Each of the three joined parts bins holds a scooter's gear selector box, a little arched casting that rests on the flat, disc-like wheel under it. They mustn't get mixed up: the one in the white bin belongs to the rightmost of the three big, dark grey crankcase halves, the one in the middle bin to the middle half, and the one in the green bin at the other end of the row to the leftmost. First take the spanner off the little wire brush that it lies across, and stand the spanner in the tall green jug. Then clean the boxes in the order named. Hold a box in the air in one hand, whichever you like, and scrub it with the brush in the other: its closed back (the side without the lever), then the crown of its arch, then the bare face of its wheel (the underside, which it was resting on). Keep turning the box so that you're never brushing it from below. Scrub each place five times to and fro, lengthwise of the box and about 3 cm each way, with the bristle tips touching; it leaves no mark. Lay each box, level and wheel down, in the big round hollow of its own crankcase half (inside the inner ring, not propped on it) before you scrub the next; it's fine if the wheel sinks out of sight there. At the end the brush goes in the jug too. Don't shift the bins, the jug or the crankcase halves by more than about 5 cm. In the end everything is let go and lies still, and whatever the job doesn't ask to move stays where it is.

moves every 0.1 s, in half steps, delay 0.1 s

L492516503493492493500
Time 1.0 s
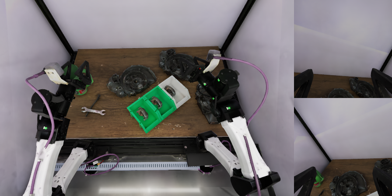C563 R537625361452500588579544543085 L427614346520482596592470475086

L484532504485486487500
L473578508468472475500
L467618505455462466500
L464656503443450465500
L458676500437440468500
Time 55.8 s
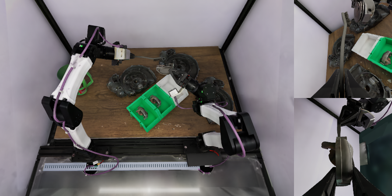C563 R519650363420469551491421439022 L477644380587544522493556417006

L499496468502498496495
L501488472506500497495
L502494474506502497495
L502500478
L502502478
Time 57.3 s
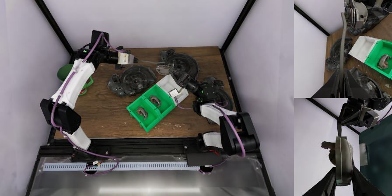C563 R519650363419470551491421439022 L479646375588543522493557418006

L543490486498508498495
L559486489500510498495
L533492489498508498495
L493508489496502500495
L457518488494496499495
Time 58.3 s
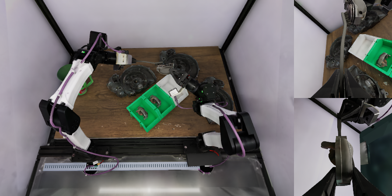C563 R519650363420470552491421439022 L480645375588542522492557418006

L529496489498508498495
L489512489494500499495
L457518486492494501495
L441522482492492501495
L469512483494496501495
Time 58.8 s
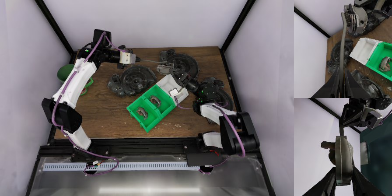C563 R519650363420470552491421439022 L482644375588542520491558419006

L506498482496502500495
L541488486498508498495
L557484489500512498495
L529494489498508498495
L489510491496500500495
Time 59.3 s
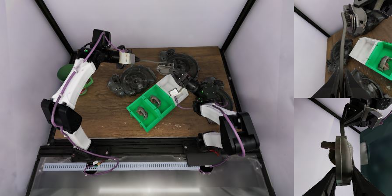C563 R519650363420470552491421439022 L485643375589542519490559420006

L455518486494494499495
L441522482492492499495
L469510483494496499495
L509496485496502500495
L543488486500508498495
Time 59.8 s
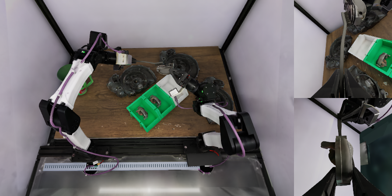C563 R519650363420470551491421439022 L479646375588543522493556418006

L559484491500512498495
L529496493498506498495
L491510491
L457518486494494499495
L444522481494494499495
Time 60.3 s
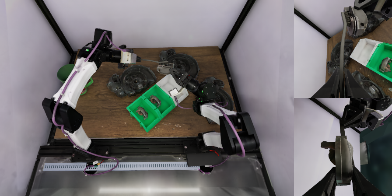C563 R519650363420470551491421439022 L484644375589541520491558419006

R498500498 L444504495496494502495
R498498500 L459482508
R510506499490500503490 L470470521
R520516496476500504490 L475468534498500496495
R555538497443504509490 L475492532498500500495
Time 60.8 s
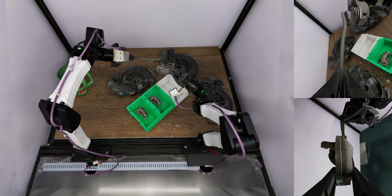C563 R519649363420469552491421439022 L476640379588542524493559420006

R587562498410510514490 L477506526498500502495
R614596501381518527490 L485510515504502504495
R620634501356520537490 L489510509508504505495
R618664501342524554490 L491512505512504505495
R617680499335528567490 L493516507513504507495
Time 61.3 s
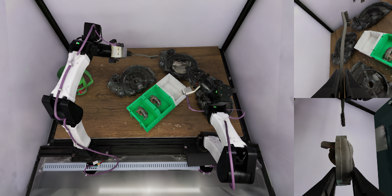C563 R540648363434483573493405471022 L474641382587543524492560421006

R614666486344536580490 L493520507513504509495
R609642472357542587490 L493526507515504509495
R602630457369548592490 L495532508515502511495
R595624449378554597490 L495538508515502513495
R590626440386560602490 L497536506519502514495
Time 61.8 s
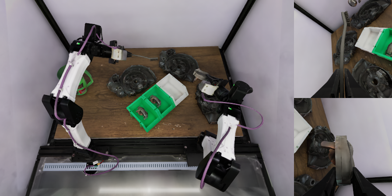C563 R571668364467530590540418542022 L473645383586545523486566426006

R586628436392566604490 L498530504521504514495
R573624430404566600490 L500528500523504514495
R559612431417562593490 L502520498525506512495
R527604442441546577490 L500518496525506512495
R506596456458532564490 L500510496527506513495
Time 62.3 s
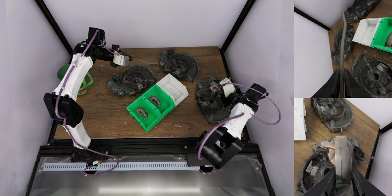C563 R593687357485564576584468543022 L474651383584549523479569431006

R478578474479516548490 L499502494523504510495
R461566482492504539490 L499496492519502508495
R453546488499498532490 L497492494516500503495
R455530490501496530490 L497490494512498503495
R458518494503496528490 L497488494510498501495
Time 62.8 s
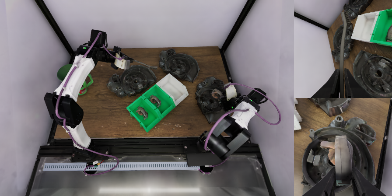C563 R598698354487572568592482536022 L474654383583551524473573437006

R457518492503496530490 L497488494510498501495
R455518492501496530490 L497488494508498501495
R453520490501496532490 L497486494508498501495
R455516490501496530490 L498490498506498501495
R460506494504496526490
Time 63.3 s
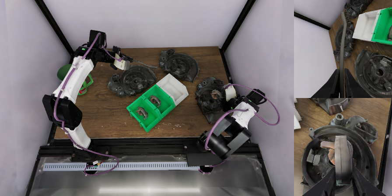C563 R597701354486572567592485535022 L474652382582550527474576440006

R466494501506494521490 L500506502
R473488506508494517490 L500508502
R479488506507494511490 L500506502
R486490505505496507490 L500506502
R492494503504496504490 L500506502
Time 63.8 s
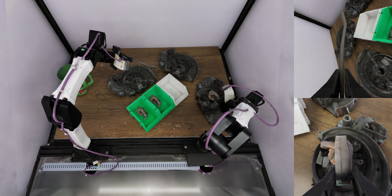C563 R593701353478570568593494536022 L474652382582550528474576441006

R496496502 L500506502
L500506500
L500504500
R504498500 L500504500
R504498500 L500504500
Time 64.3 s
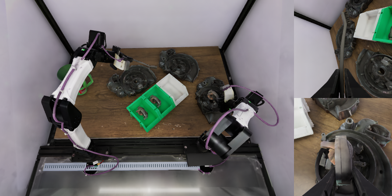C563 R592701353476569568593496537022 L474652382582550528474576441006

R504498500 L500504500
R504498502 L500504500
R504498502 L500504500
R506498503
R504498502
R506514505
R508530505
R509558507 L500504500
R507584507
R504584502
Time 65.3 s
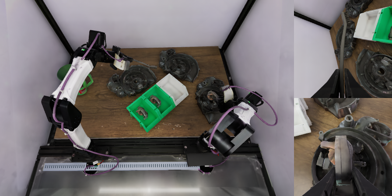C563 R593705354475569568593497537022 L474652382582550528474576441006

R506566505505500494490
R509540509507500491490
R509528509507500489490
R505520507505500492490
R502514502
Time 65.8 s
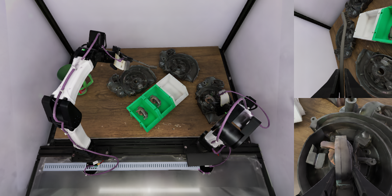C563 R593716354476569568593496537022 L474652382582550528474576441006

R498512500502500496516
R496510498500500498516
R494510497500500498515
R493516489
R493520487492502501500
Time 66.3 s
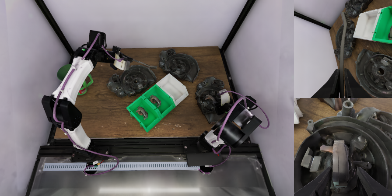C563 R594715356476567571592493538037 L474652382582550528474576441006

R495518487492504501500
R499512492494504499500
R501510492494504499500
R505506494
R504502496
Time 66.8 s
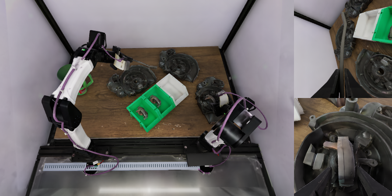C563 R593717354476568569592494538037 L474652382582550528474576441006

hold
hold
hold
hold
hold
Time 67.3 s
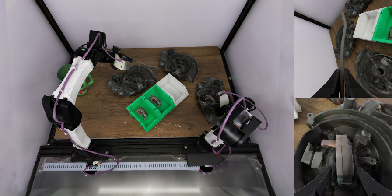C563 R593717354477569569593494537037 L474652382582550528474576440006

hold
hold
R498482500
R498464500
R498432500
R504402504498502500500
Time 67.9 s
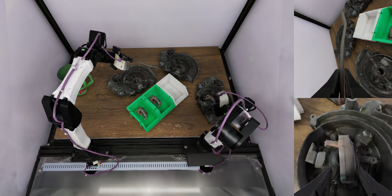C563 R593715353477569569593495537037 L474652382582550528474576440006

R467398511492498501500
R421412511485492507500
R367442510479482510500
R347460508475482510500
R344472512477482506500
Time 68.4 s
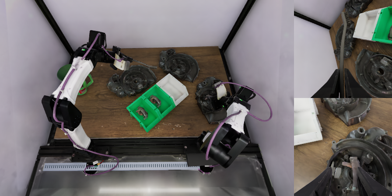C563 R576698356470571563588495548037 L474652382582550528474576440006

R348474516482484504500
R353478521488488501500
R355478527492492499500
R354478535502496498500
R353478545508498499500
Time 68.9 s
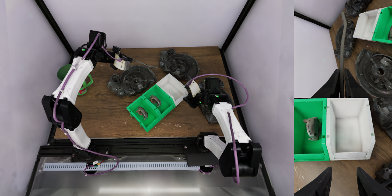C563 R541697354457578546574502567037 L474652382582550527474576440006

R353488549514502499500
R353496551518504502500
R373506548522506502500
R393508550526508506500
R433502552525510508500
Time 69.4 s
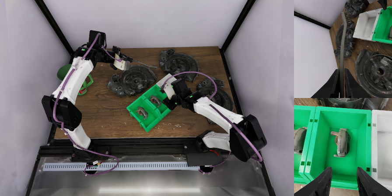C563 R514705354457581540568500573037 L474652382582550527474576440006

R462502547521508510500
R482494539517508508500
R489494527514504505500
R492494523512504503500
R494496520510504503500
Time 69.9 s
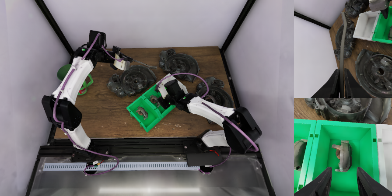C563 R510705357455577546570498572037 L474652382582550527474576440006

R497498516508502501500
R497500514506502501500
R497500512
R497500510
R497498506
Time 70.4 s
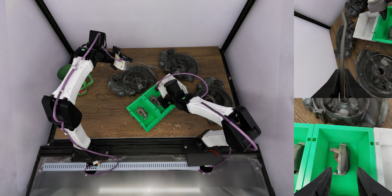C563 R509705359455575548571497571037 L474652382582550527474576440006

hold
hold
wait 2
R500522498
R498544498500500500500
R498572496
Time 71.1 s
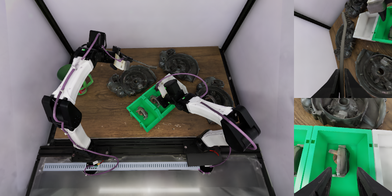C563 R509706360455575549571496571037 L474652382582550527474576440006

R498586498
R491564505506500505500
R487538511509500509500
R484506517511500511500
R484488517511500509500
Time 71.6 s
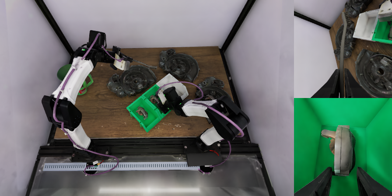C563 R511722358457577547571496571037 L474652382582550527474576440006

R487486511507500507500
R491490505
R494494501
R496496502
hold
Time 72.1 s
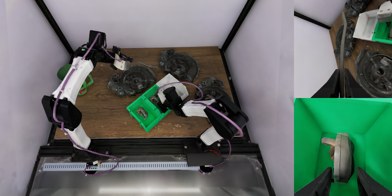C563 R509721359455574549571496571037 L474652382582550527474576440006

hold
hold
R500498500500500500464
R500500500500500500464
R500500500500500500480
